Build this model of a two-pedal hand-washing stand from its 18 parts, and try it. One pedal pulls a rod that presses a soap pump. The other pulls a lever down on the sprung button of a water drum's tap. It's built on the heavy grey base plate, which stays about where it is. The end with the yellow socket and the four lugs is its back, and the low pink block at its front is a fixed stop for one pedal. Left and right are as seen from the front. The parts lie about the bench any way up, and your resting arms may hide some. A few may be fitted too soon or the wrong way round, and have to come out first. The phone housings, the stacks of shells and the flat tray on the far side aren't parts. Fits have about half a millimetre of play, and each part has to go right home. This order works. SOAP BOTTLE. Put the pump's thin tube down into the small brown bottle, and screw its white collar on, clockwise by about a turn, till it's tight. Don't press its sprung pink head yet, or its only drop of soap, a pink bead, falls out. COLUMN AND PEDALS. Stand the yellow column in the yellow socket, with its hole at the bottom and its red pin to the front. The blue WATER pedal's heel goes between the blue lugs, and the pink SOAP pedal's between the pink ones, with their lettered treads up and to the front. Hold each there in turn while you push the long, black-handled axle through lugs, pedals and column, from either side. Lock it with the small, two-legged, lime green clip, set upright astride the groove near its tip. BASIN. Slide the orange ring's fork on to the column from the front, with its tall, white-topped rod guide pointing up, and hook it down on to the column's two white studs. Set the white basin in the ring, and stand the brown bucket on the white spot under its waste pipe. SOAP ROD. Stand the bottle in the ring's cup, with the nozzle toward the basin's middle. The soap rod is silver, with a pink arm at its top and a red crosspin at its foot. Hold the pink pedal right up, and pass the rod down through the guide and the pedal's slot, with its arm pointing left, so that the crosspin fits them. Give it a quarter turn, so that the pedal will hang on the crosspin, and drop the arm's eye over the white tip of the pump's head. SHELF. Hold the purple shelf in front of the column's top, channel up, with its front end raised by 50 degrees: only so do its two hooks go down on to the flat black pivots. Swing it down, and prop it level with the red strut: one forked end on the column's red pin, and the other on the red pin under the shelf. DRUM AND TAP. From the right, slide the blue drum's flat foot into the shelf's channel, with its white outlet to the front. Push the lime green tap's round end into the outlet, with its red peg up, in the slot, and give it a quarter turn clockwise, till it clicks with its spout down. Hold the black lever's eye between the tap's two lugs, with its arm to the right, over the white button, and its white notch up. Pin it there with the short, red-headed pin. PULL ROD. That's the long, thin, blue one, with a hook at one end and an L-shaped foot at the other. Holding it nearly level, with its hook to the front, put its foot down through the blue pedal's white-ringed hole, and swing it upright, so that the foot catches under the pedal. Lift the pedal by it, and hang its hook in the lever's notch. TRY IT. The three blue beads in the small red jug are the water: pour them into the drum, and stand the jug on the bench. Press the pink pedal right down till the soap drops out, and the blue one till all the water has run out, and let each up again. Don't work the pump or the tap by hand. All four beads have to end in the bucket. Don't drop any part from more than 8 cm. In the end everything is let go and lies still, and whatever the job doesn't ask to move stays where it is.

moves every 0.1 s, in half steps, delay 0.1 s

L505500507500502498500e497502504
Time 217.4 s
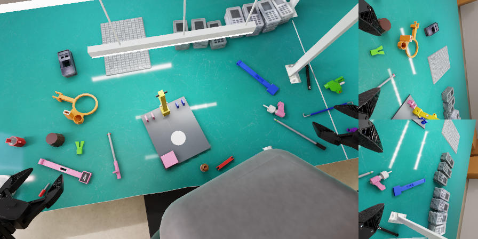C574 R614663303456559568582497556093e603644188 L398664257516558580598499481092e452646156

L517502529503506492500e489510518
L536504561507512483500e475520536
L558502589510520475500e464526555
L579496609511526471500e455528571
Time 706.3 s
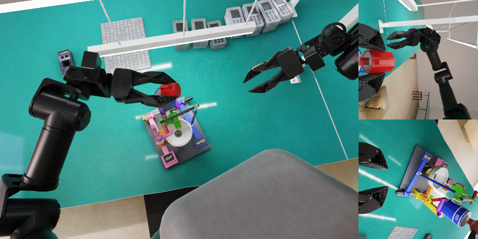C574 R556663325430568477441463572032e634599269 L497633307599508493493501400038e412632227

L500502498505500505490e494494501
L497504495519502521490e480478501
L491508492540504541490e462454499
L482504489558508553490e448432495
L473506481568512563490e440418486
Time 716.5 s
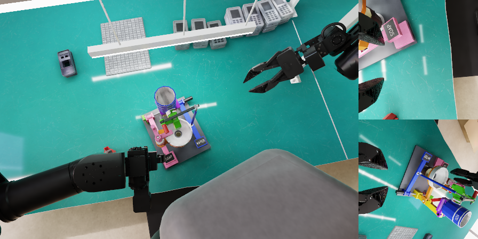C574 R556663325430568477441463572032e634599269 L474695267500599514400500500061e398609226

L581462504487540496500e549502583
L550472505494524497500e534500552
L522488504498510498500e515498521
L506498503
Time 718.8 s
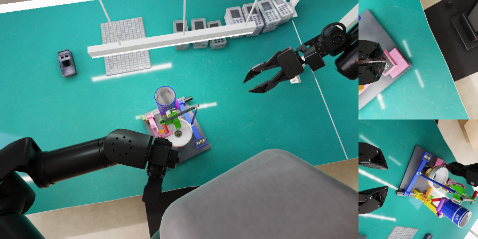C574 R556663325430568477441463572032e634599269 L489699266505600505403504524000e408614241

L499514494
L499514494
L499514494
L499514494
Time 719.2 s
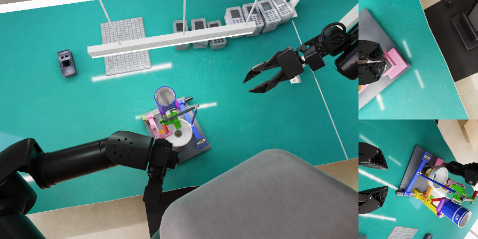C574 R556663325430568477441463572032e634599269 L489701266505600505403504524000e408615240

L499514494
L497512493
L495512491
L495514491
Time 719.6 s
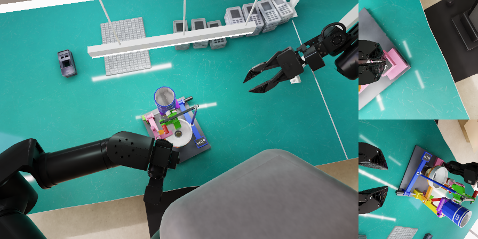C574 R556663325430568477441463572032e634599269 L490702266506600505403504525000e408616240

L495516491
L494518489
L494516489
L494518489
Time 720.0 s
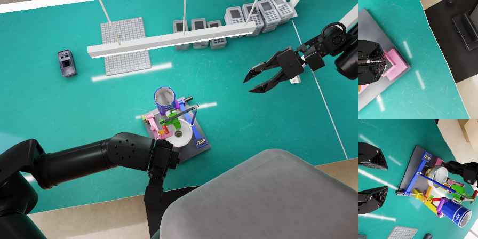C574 R556663325430568477441463572032e634599269 L490703266506600506403504525000e408616240

L492520486
L492520486
L492522486
L490522486
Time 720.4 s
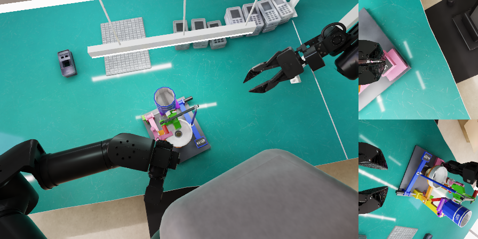C574 R556663325430568477441463572032e634599269 L490703266506600506403505525000e408616240

L490520486
L490518486
L490518486
L490518486
L490518486
L490518486
L490518486
L490518486
L490518486
L490516486
L490516486
L490516486
L490516486
L489520484
L489522484
L489524484
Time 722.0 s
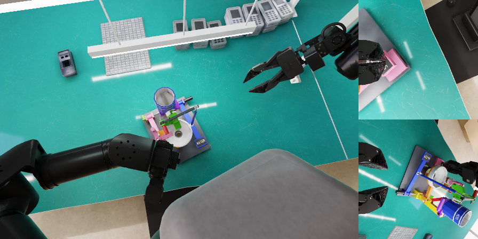C574 R556663325430568477441463572032e634599269 L490704266506600506403505525000e409617240

L487528483
L487528482
L487530482
L485532481
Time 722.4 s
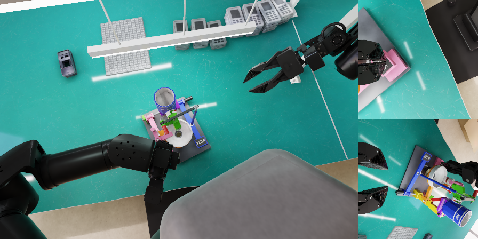C574 R556663325430568477441463572032e634599269 L490704266507600506403505525000e408617240

L485536481
L485538479
L483538479
L483538479
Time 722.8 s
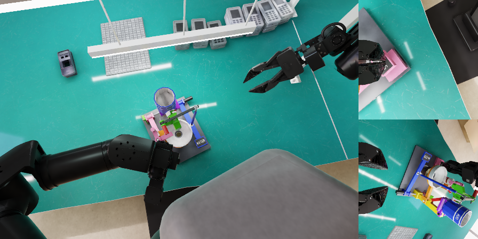C574 R556663325430568477441463572032e634599269 L490704266507600507403505525000e408617239

L485538479495498503500
L485538479495498503500
L483538479495498505500
L483538479495500505500
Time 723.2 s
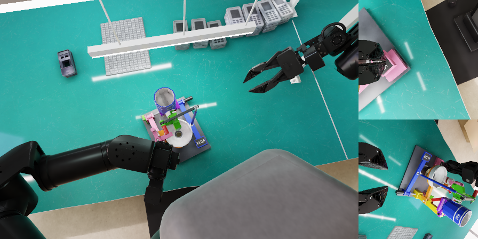C574 R556663325430568477441463572032e634599269 L490704266508599507403506524000e408617239

L483538479495500505500
L485536479495500505500
L485536479495500505500
L483536479495500505500
L483536479495500505500
L483536479495500505500
L485536479495498505500
L485536479495498505500
L500500500500500500500
hold
L500494500
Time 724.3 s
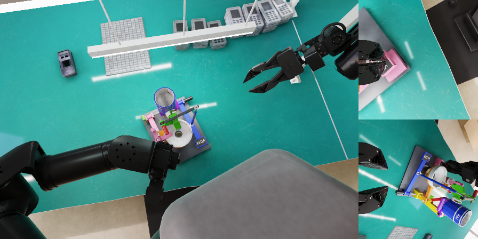C574 R556663325430568477441463572032e634599269 L490704266507599507403505524000e408617239

L500494500
hold
hold
hold
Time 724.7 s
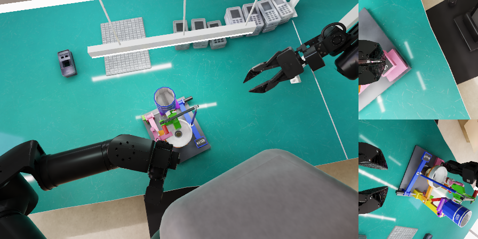C574 R556663325430568477441463572032e634599269 L490704266507600507403505524000e408617240

L495498495497500504500
L491494492495498505500
L493500493
L495508495
L497512495
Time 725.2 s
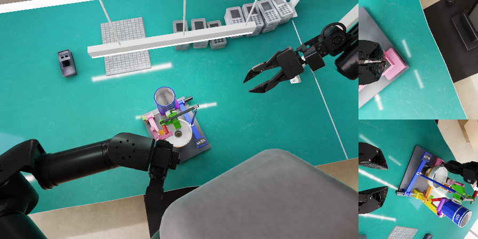C574 R556663325430568477441463572032e634599269 L489703265505600505403504524000e408616240

L495514493
L493514491
L493516491
L492518490
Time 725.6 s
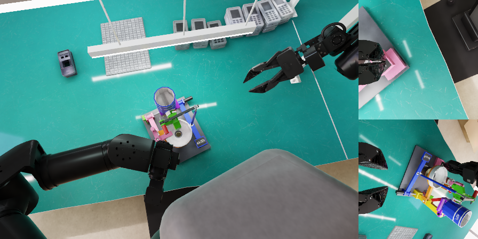C574 R556663325430568477441463572032e634599269 L490704265505600506403504524000e408617240

L492518488
L492518488
L490518488
L490520486
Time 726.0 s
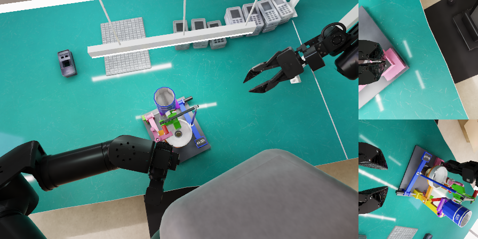C574 R556663325430568477441463572032e634599269 L490704265506600506403504524000e408617239

L490520486
L489522484
L489522484
L487524483
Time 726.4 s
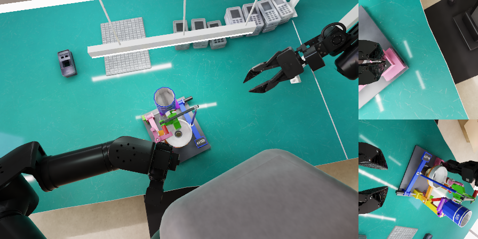C574 R556663325430568477441463572032e634599269 L490705265506600507403504524000e408617239

L487524482
L487522482
L487520482
L487520483
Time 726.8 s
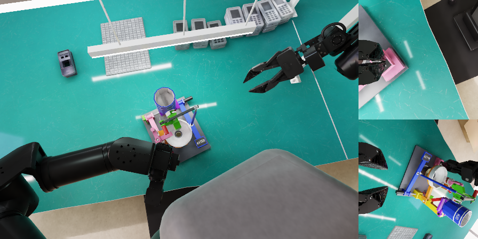C574 R556663325430568477441463572032e634599269 L490706265506600507403504524000e408618239

L487520483
L487518482
L487518482
L487518483
L487518483
L487518482
L487518482
L487518483
L487518483
L487518482
L487522483
L487524483
L487526483
L487528483
L487530482
L487532482
L485534483495500503500
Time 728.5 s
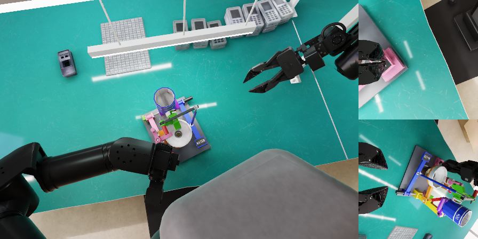C574 R556663325430568477441463572032e634599269 L490707265507600507403505524000e408618239

L485536483495500503500
L485536483495500503500
L485534481495500505500
L485534481495500505500
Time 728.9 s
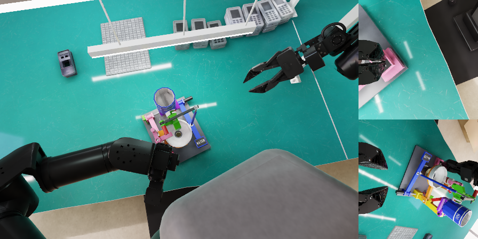C574 R556663325430568477441463572032e634599269 L490707265507600507403505524000e408618238

L485534483495500505500
L485534483495500503500
L485534483495498503500
L485534481495498505500
L485534481495500505500
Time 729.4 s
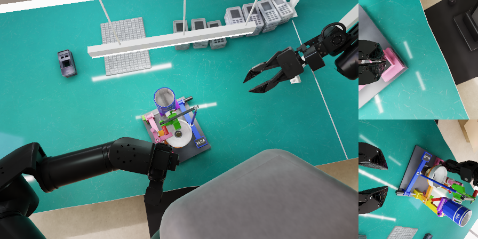C574 R556663325430568477441463572032e634599269 L490707265507600507403505524000e408618239

L485534483495500505500
L485532483495500503500
L485532481495500503500
L485532481495500503500
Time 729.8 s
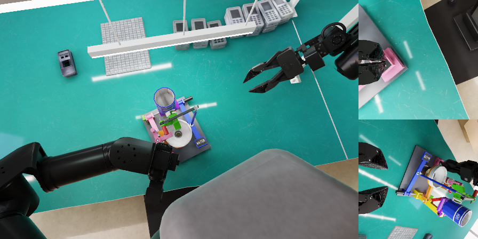C574 R556663325430568477441463572032e634599269 L490707265507600507403505524000e408618239

L485532483495500505500
L485532483495498505500
L486526485495498505500
L488518488495498503500
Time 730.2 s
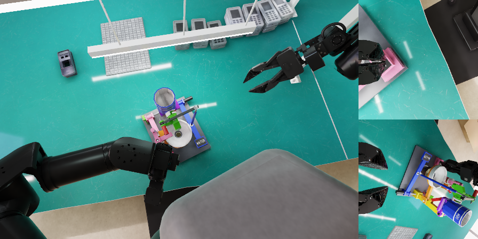C574 R556663325430568477441463572032e634599269 L490707265507600507403505524000e408618239

L490512490
L491504492
L493500495
L496494497
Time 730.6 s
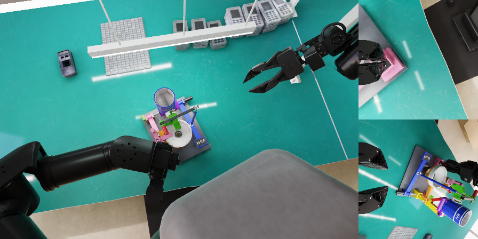C574 R556663325430568477441463572032e634599269 L490707265506600505403505523000e409618239

L496500497
L496508497
L495512495
L495514493
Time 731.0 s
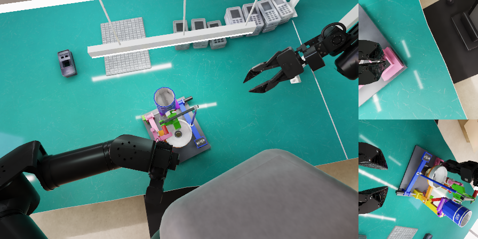C574 R556663325430568477441463572032e634599269 L489706265506600505403504523000e409618239

L493516493
L492518490
L492520490
L490520488
